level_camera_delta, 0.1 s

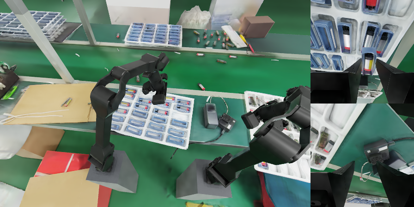R 439 588 331, -18 93 32, -90 -2 -44, 43. L 52 614 466, 35 93 -7, 12 2 99, 23. Camera 700, 0 82 57, 100 0 0

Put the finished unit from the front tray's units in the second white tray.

R450494552500473500501 L506500493500497500490
